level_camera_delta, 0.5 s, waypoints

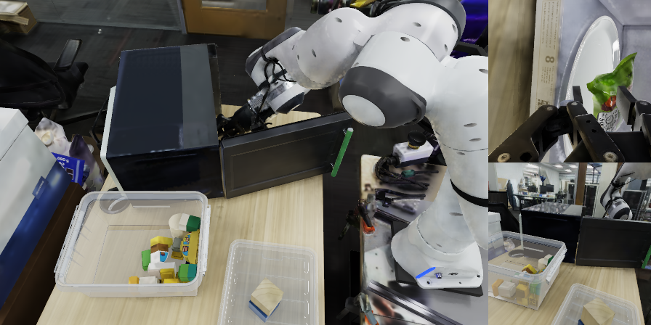R -103 760 649, -81 50 -31, -47 -87 -17, 40. Camera 849, 0 80 60, 100 0 0

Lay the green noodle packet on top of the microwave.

R464515489500500500499
